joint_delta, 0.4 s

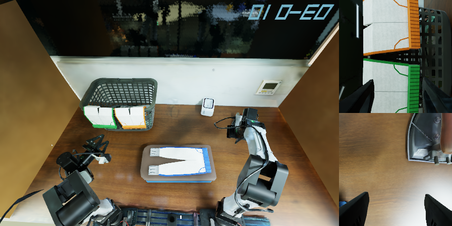R joints -21 95 75 -44 -4 -9, 381 -378 147, 43 -9 -90, -18 -98 2, 69. L joints 45 83 23 52 73 96, 316 338 201, 89 -46 -3, -4 -1 -100, 58. Camera -63 -19 862, 65 2 -76, 1 -100 -2

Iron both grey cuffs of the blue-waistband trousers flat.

R454634665490475477501 L500500500500500500499
